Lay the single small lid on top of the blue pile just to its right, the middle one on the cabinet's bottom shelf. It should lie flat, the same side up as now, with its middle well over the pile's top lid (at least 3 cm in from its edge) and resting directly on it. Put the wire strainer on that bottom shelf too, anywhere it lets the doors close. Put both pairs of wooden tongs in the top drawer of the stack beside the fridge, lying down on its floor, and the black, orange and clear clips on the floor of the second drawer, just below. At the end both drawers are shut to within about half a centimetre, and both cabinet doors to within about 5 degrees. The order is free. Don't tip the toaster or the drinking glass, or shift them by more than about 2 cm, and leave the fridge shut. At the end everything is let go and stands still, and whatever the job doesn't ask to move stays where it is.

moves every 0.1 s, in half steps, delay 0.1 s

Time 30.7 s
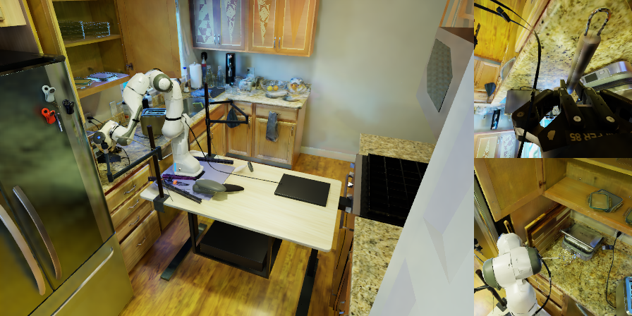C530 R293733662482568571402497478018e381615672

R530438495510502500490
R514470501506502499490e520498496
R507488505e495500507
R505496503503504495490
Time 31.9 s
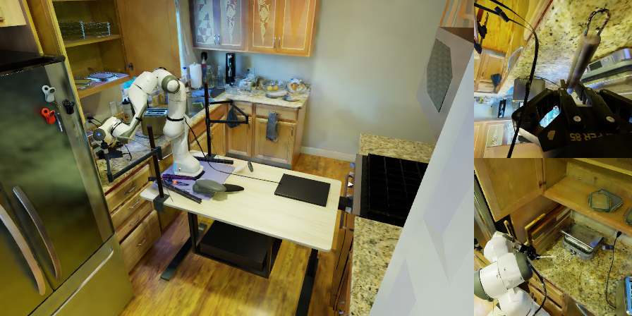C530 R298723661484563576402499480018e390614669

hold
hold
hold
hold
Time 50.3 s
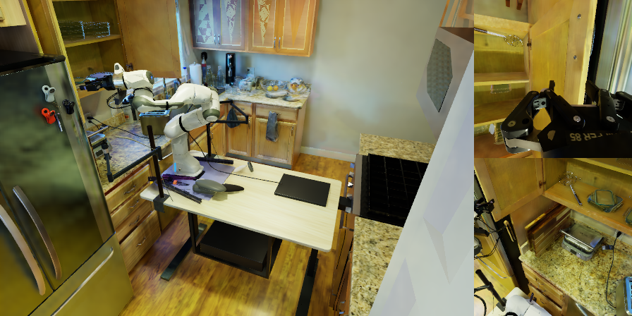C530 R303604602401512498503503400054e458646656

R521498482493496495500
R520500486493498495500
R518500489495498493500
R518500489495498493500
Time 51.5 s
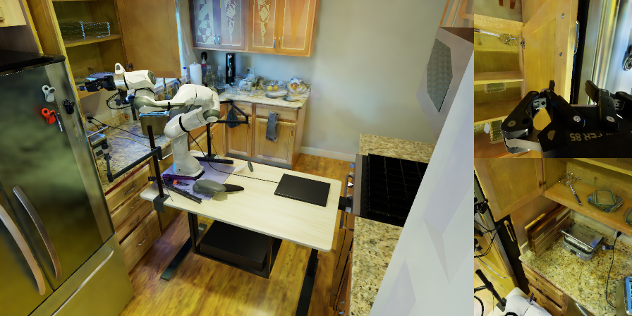C530 R306603596401512495505501400054e458647656

R507500505
R505498507
R503498508
R501498508
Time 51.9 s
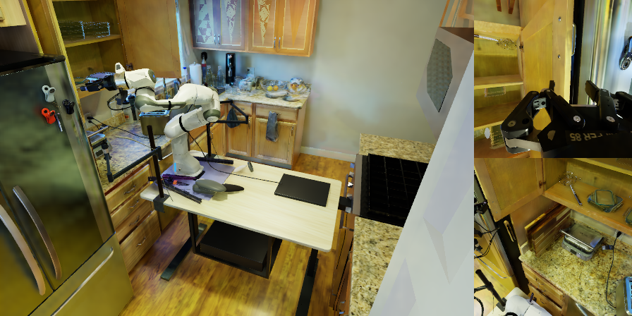C530 R307603596401514494506499400054e458647657

R501498506
hold
hold
hold
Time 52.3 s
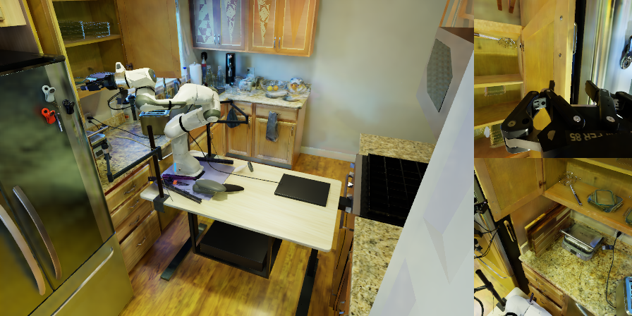C530 R307603596401514494506500400054e458647657

R498502502
R498504502
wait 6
R478498502
R456498506
R441498509
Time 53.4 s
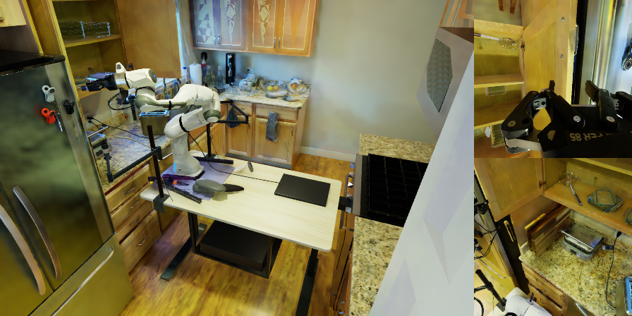C530 R307603597401514495505500400054e458647656

R430498507
R434498504
R441498500
R451498501
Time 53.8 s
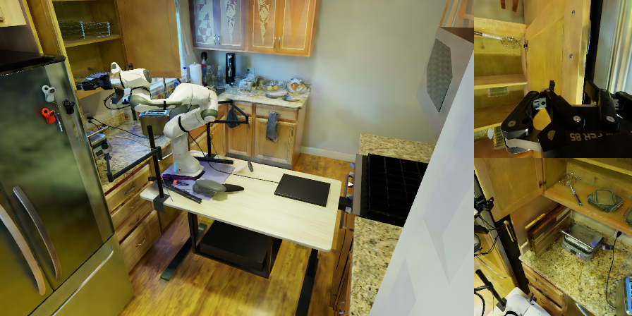C530 R299603601401513497503500400054e455645654

R458496504
R472496511
R476496525
R484496546499498496500
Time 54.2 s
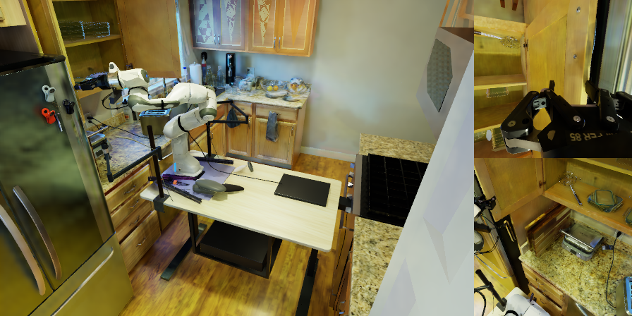C530 R297603601401513496504500400054e454643654

R489496565
R498498590501502492500
R503498609501506492500
R500498600501508492500
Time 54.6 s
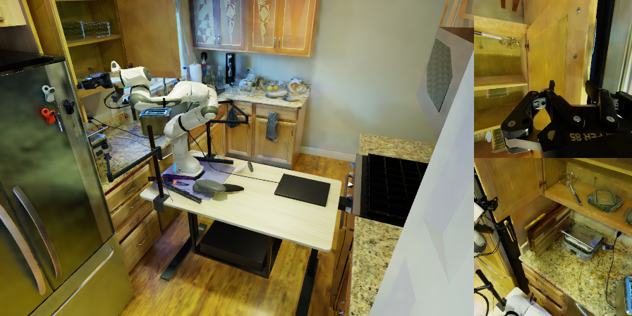C530 R299603606401515494507500400054e456643658

R498498610501510492500
R497496618501512492500
R492498615501512494500
R490498624501512492500
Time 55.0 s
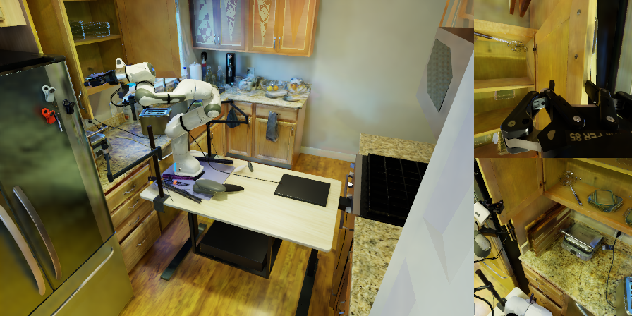C530 R302603615402518494506500400054e459644664

R485500629501514492500
R483500633501514492500
R476500636501514492515
R472500639501514492515
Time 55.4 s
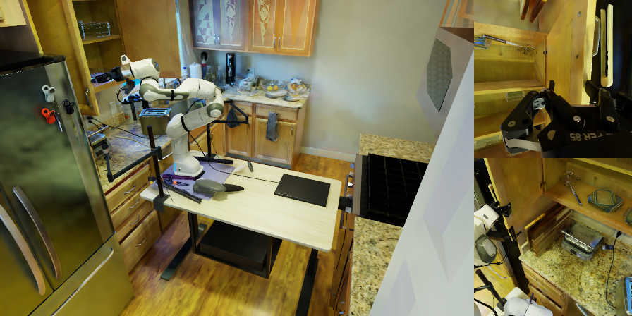C530 R306603630402522497503499400055e463647670

R468500636503512491513
R500500500500500500505
R500500500
R501502473
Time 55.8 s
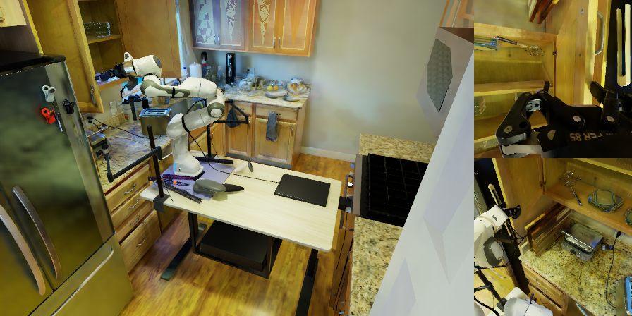C530 R306602639403523499501499400070e464648672

R498502480
R496500487
R494500491
R494500491
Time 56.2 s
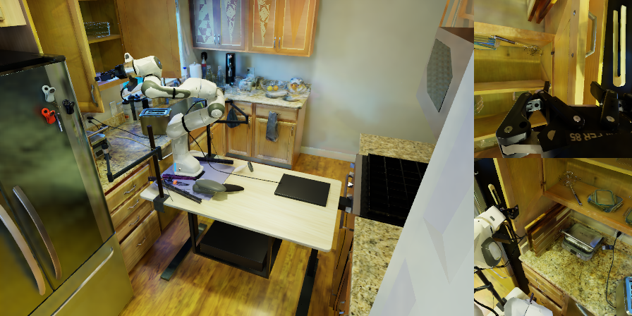C530 R307603637403522498502500400070e465649672

R495500493
R493500493
R493500495
R493500497
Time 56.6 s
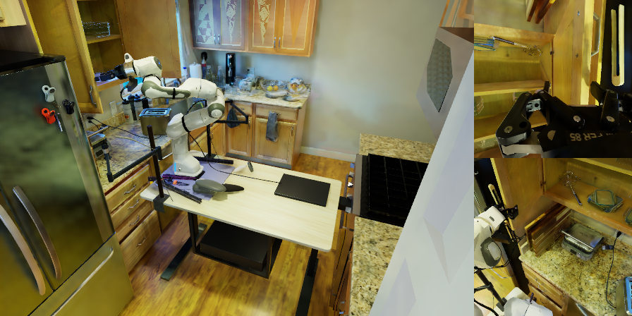C530 R307603636402522498502498400070e465649672

R496498499
hold
hold
R500496500
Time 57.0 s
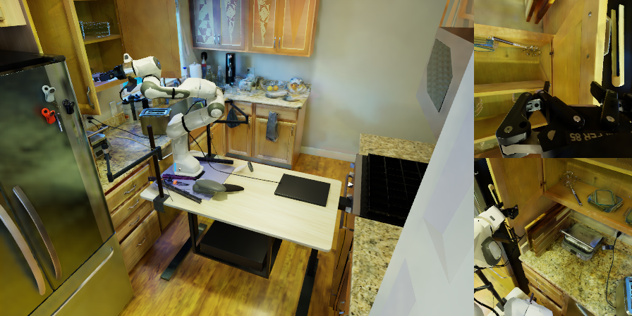C530 R306603636403522498502498400070e464648672

hold
hold
hold
hold
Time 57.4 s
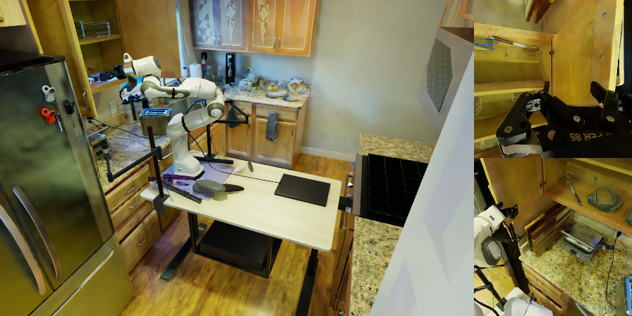C530 R306603636403522498502498400070e464648672

hold
hold
hold
hold
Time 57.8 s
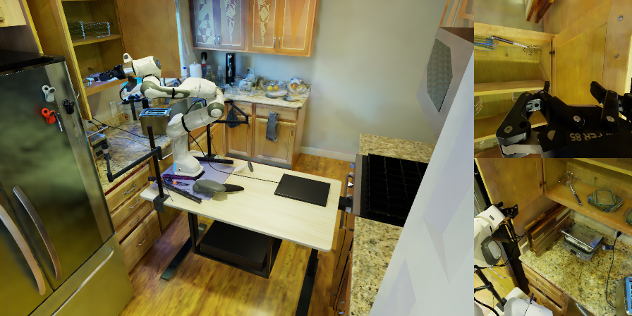C530 R306602636402522498502499400070e464648672

hold
hold
hold
hold
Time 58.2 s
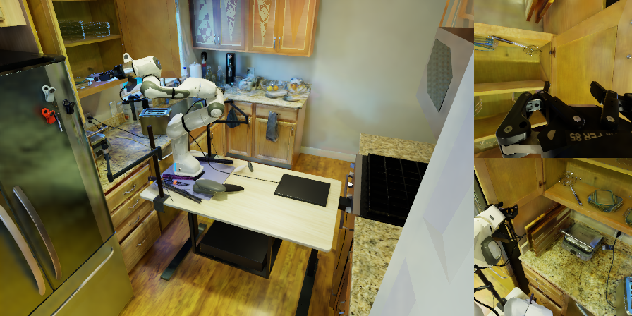C530 R306602636402522498502499400070e464648672

hold
R503500473500500502485
R506502442501498506485
R505502438501498506487
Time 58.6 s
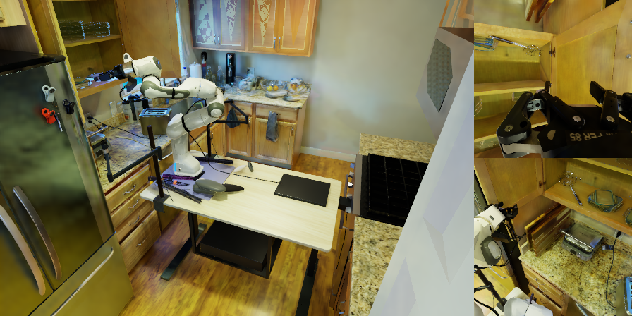C530 R306602635402522498502498400063e464648672

R505502424499498508500
R502500418499500508500
R500498413500500510500
R495496405500500510500
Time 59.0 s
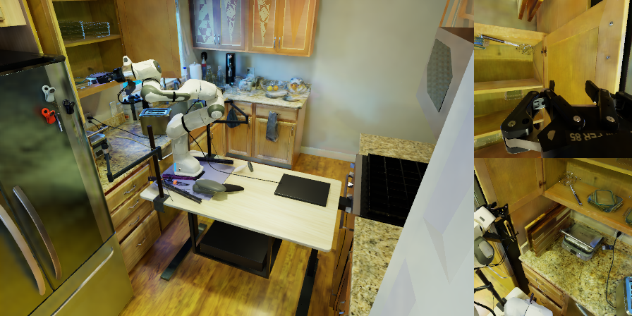C530 R308603623402519496504499400054e464648669

R491496404500500510500
R487496419499500508500
R479496418499498506500
R474494423
